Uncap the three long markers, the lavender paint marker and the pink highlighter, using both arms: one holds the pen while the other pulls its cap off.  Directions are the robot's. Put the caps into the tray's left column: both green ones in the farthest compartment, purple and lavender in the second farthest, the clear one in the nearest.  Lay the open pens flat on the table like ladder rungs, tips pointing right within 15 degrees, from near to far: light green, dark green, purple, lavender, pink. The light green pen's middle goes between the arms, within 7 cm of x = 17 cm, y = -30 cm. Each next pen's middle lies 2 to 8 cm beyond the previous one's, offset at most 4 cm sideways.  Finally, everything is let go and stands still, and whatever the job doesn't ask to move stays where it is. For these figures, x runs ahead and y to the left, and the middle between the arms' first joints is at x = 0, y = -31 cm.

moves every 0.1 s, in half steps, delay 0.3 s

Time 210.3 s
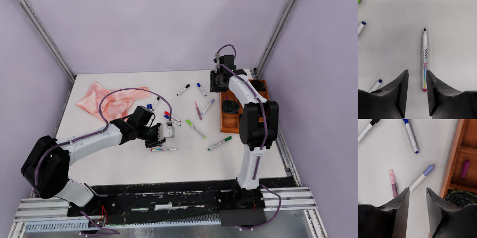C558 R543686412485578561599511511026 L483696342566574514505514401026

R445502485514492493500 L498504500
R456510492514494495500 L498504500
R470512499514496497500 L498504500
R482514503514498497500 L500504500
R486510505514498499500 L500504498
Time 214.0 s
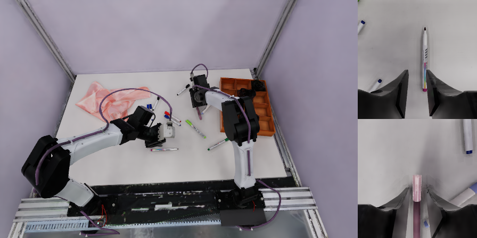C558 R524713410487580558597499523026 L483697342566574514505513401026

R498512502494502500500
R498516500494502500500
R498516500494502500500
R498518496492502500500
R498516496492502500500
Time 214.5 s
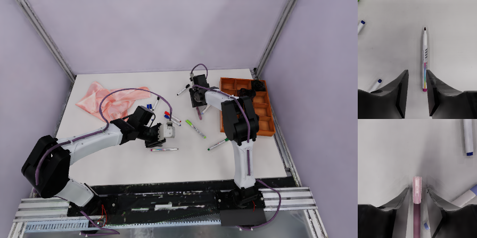C558 R524713411487580558597499523026 L483697342566574514505513401026

R498516496492502500500
R500516494492502500500
R500518492492502500500
R500518490492502500500 L494494510490490492518
R501516488492502500500 L489486520481480485518
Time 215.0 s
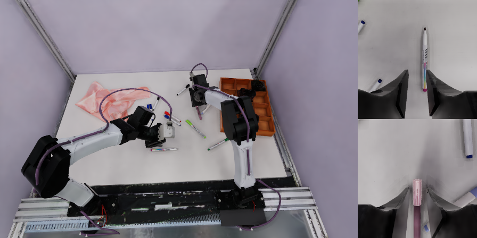C558 R524713412487580559597499523026 L483697342566574514505513401026

R503516486492500500474 L487478525471472479514
R503516486492500500474 L484470533465466472500
R500496490498500500483 L488464533463466468500
R498476492502498502490 L494460534464466466500
R498450496508500506490 L498456536464466464500
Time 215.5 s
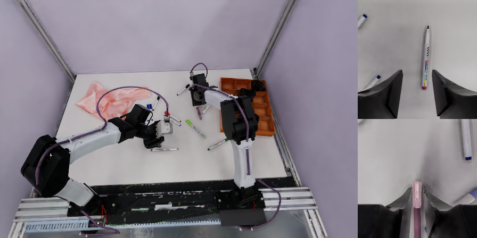C558 R524713412489580559598498521012 L480696345568572514516504401044

R496424500512500509490 L502454540466466464500
R494394500519502513490 L504456540470470467500
R492366504527504517490 L504456540472472467500
R489342512535504522490 L504458536475476471500
R487352521535504522490 L507464530483484475500
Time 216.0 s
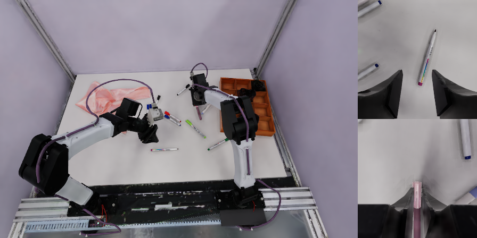C558 R524713412489580558598499520012 L476693349574566516535482408044

R477364513535508528490 L504462534483480475500
R470382501532512534490 L500460538479476471500
R457396484530518541490 L494456548473470469500
R441394477532524550490 L492454552472466467500
R431390477535528556490 L494454550470466465500
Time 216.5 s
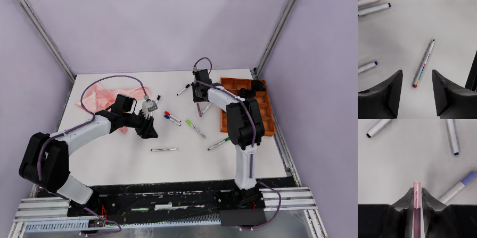C558 R524701410487576564599504516012 L475689352578560518545465418044

R429390477537532560490 L496450548470466465500
R433392479537534562490 L498452548470466463500
R437392481537536562490 L498460546468466464500
R441390483537538562490 L506468546472470467500
R441390483537540562490 L510476545473472469500
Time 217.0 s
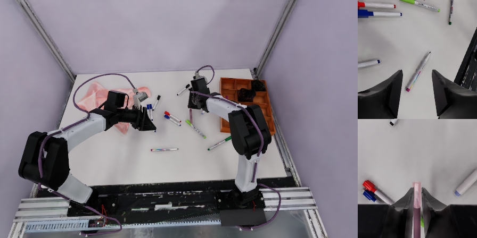C558 R515699398480572567597525502012 L472684359582552525555444437044

R458392500536532550490 L510482535481480477500
R464394504536530548490 L519492531489488483500
R472396507534528544490 L525498529496494490500
R474402501532528542490 L529504529500498492500
R476404501530522535490 L527500529502498494500
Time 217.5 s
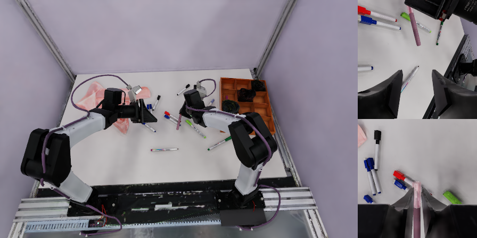C558 R504697389476563574587548487012 L473681365584544532555428457044

R478404507530520533490 L521490527506498494500
R486408509531518531490 L513480527508498494500
R490410510529516529490 L509476528510498496500
R488412505529514527490 L507478526510498496500
R488410507529514527490 L507480524510498496500
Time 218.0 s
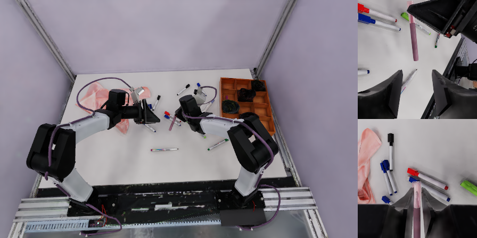C558 R499695385477557579578559479012 L476684366584544531554424463044

R488410505529514527490 L505484522508498496500
R490412508527512525490 L505486520508498496500
R493414512525510521490 L503488514506500498500
R497414516525508519490 L502494508
R501416516525506517490
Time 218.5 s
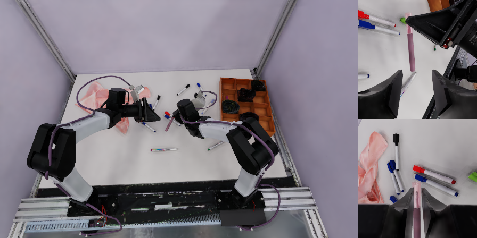C558 R497694383478553582571566476012 L477682368584542533553425461044

R501416516525506515490
R501418514525504515490 L498504498
R501418514523504515490 L498504496
R499424514521504513490 L498502496
R497440512518502511490 L500502496
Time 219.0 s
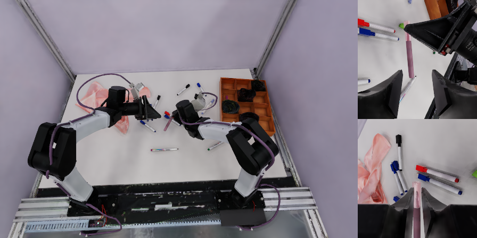C558 R496693383479552583569568475012 L477681370585541534553425459044

R498468510512502507490 L500502496
R498492504
R500506500 L498502498
R500512498
R500512496
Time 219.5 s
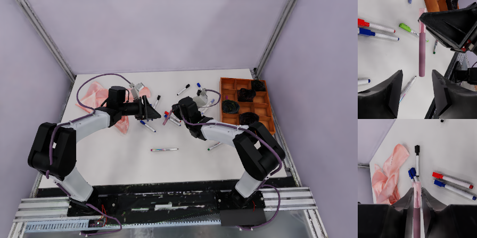C558 R496682385477541588563575482012 L477681370585541534553425459044

R500510498 L500502496
R500510498 L500502496
R500510498
R500510498
R500510498
R500508498
R500508498
R500506498
R498506498 L518506499
R498506498 L536510500502502500500
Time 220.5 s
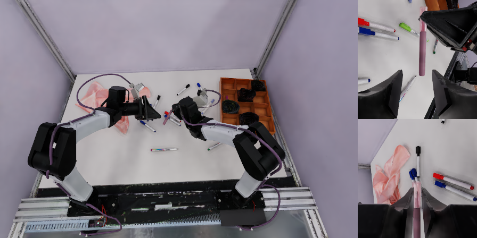C558 R496682385477541588564575482012 L477681370585541534553425460044

R498506498 L552518502
R500506498 L560522511
L555520525
L548512534504494496500
L534494538508494494500
L520484533508494492500
L509478526508494494500
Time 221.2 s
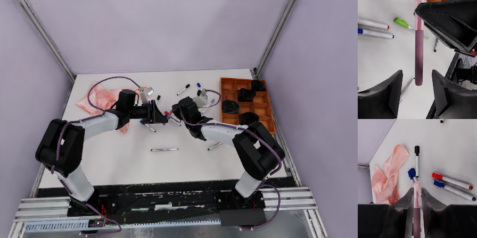C558 R496683385478541588564575481012 L486687367585544529553426459044

L505478522506494494500
L505480520506496494483
L503480518506496494483
L505480518506496494487
L505480516506496494500
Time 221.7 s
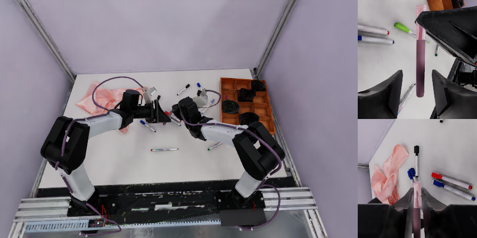C558 R496683385478542588564574481012 L488688369585544530553426459042

L507480516506498494473
L505480516506496494473
L505482514504498496482
L503486516504496498490
L503486516506496498490
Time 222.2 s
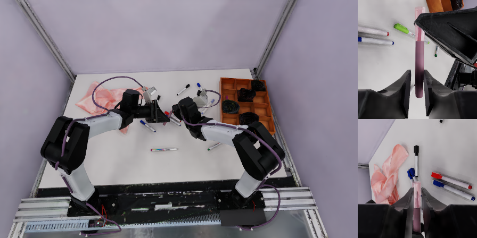C558 R497683385478542588564574481012 L489688369585543531552426458015

L501488514506496498490
R510490510502506500490 L500500498498500500490
R521480523508512500490 L501510484492504500490
R521480523508512500490 L501512484492504502490
R527472529510516502490 L499518476488506501490
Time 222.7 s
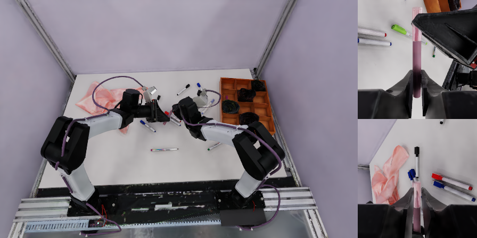C558 R497683385478541589564575481012 L489687369585542531552425459011

R530464533512518503490 L500526468484508503490
R532462536514520503490 L498528464480508503490
R536458538516522503490 L498532458478510503490
R540454542518524503490 L496536454476510505490
R544450544518526503490 L496538450474510505490
R548448546520528505490 L495542446472512505490
R550444548520530505490 L493544442470512505490
R554440553522532505490 L491546438466512506490
R556440553522532505490 L493548438466512506490
R554440553522532505490 L493546438466512506490
R554440553522532505490 L491548438466512506490
R554440551522532505490 L491548438466512506490
R554440551522532505490 L491548438466512506490
R554440551522532505490 L491548438466512506490
R552442550522530505490 L491546440466512506490
R552442548522530505490 L491546440468512506490
R548444546520528505490 L491546442468512506490
R546444544520528503490 L491546442468512506490
R513458521514512505490 L490538461478504507490
R476490489 L495516484492500504490
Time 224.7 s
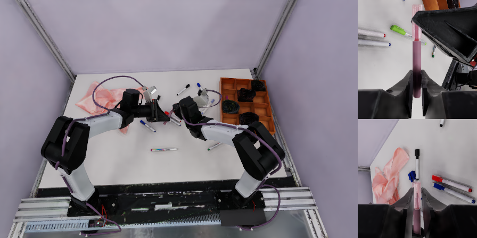C558 R502680390486537592562575479012 L489688366587543526550423461011

R467512474494486498490
R471518475492486498490 L502490510506498498490
R483520481492490498490 L501488512508498498490
R493520486492492498490 L501488512508498498490
R496522490492494496490 L501488512508498498490
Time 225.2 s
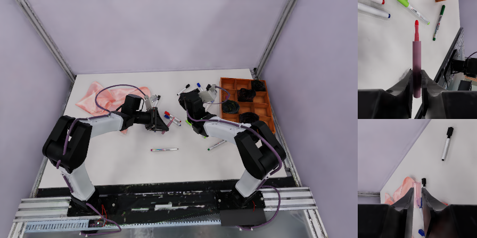C558 R506673394495528596558579480012 L488694360586549517551420470011

R496520490492496496490 L501488512508498498490
R500518492494498498490 L501488512506498498490
R500512496 L500490510506498500490
R502508498 L500492508
R502504500 L500492506
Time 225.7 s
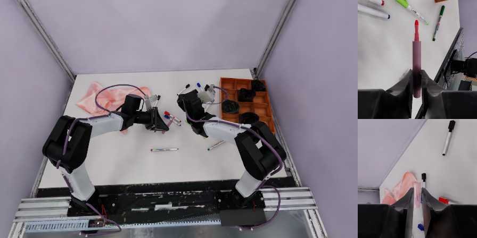C558 R505674393492530595559578480012 L488694360586548517551420469011

L500492506
L502490506
L502490504
L502490504
L502492504
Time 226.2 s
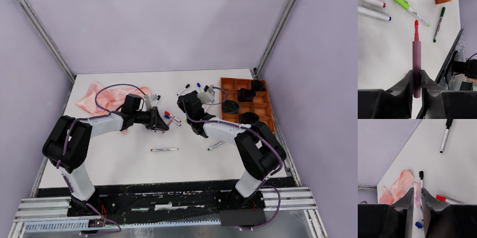C558 R505675393492532595560578479012 L488694361586548518552420469011

L502494502
hold
hold
hold
R528506495494496492490 L498506498510512506490
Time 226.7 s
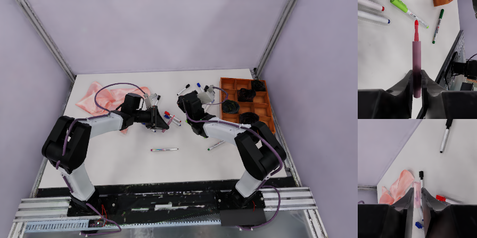C558 R505675393492532595560578479012 L488692362586548519552421468011

R559514489489490481490 L496510498520522511490
R555512489489490481490 L496510498518522511490
R571514487485486475490 L494520492517524515490
R569520483481482473490 L493532484513526517490
R575534478477478469490 L491538482513528519490
R585538474474476465490 L491540484515530519490
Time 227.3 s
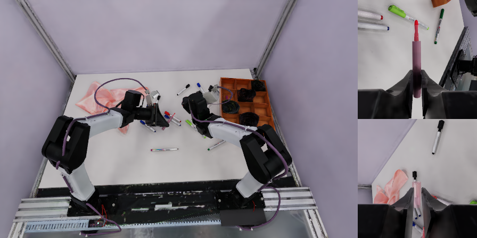C558 R511675392492534594563575478012 L488690364586548519551426457011

R586540470474474463490 L491546484515530521490
R576540470474472465490 L491552482513530523490
R578542468472472465490 L491556482513530523490
R580542466472472465490 L489556481513530525490
R576538468472472467490 L487556483513528523490
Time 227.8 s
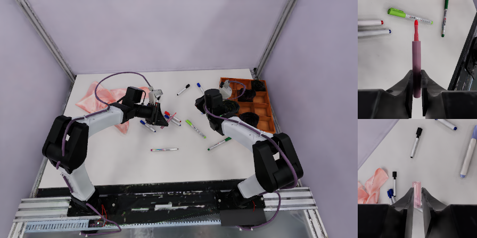C558 R527678390491545589575562476012 L488689364584552515549438439011

R578530468474472467490 L487554485513530525490
R577524472476470467490 L487554483513530525490
R575514478479472469490 L487554485513528525490
R579506482481472469490 L485556481513528525490
R579502484481470469490 L485556481513530525490
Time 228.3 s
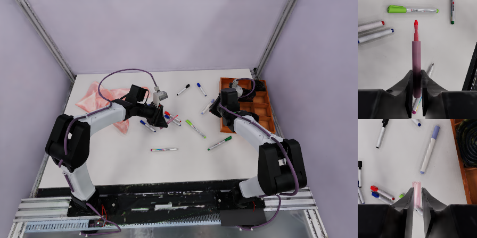C558 R544687384492563578588541476012 L487692363580559510543455422011

R575504483481470469490 L487554483511528525490
R571520485477472471490 L487554485515532525490
R563542485473472473490 L485556485519534529490
R543564488469476481490 L483556483523538531490
R524576491467480488490 L483556483525540531490
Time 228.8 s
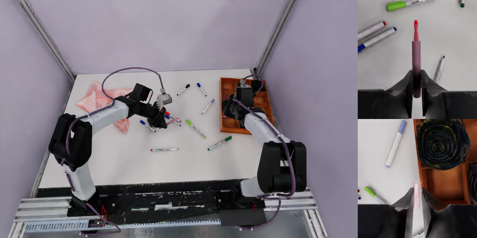C558 R559688381496571571595524481012 L487693363576565507534470411011

R508576498470484495490 L479570483521536529490
R504572504472488497490 L475584483517532527490
R504566508476490499490 L473598481513528527490
R502560508478492499490 L473614473509526524490
R502538508486492499490 L477614471501518520490
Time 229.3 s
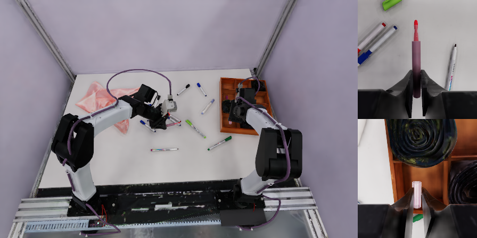C558 R566701378497583556598512487012 L486696363568573507517493402011

R502518508492494500490 L483604477497512516490
R504500510 L487578485496506510490
R502496510 L491560486494504508490
R502496510 L489550481492502508490
R502498510 L489550479490502508490
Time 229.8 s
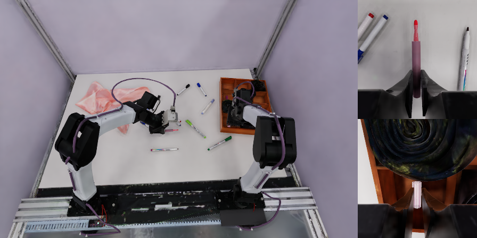C558 R566711377497588547599510488012 L484706361562578506506503400011

R502498508 L489550477488502507490
L487550475488502507490
R500504496496498502516 L489546475488502507516
R500504494498500502516 L491532480492502506516
R500502498500500502514 L496512492496500502515
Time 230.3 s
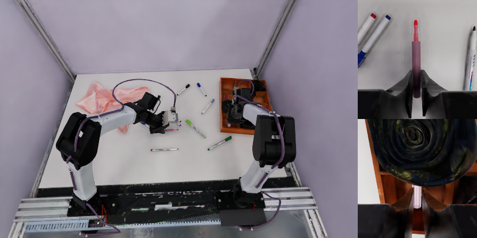C558 R566710379497588547599509490012 L484708362562578507506504400011

L498502496
L498502496
L498502496
L498502496
R500472500508502498500 L500484500502500498500
